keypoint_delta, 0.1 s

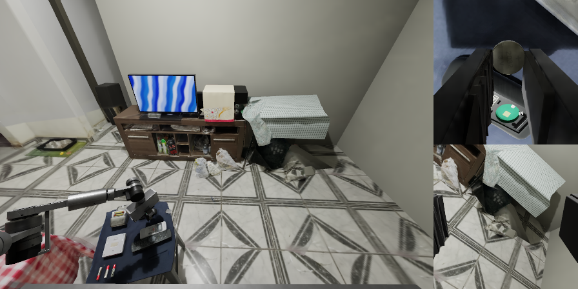R 516 59 269, -1 47 88, 77 -57 30, 72. L -378 788 432, -6 100 6, -56 1 -83, 18. Base. Camera 822, 0 58 81, 100 1 0

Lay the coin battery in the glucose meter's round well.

R500500500 L491498507507501500489500500 B500500500
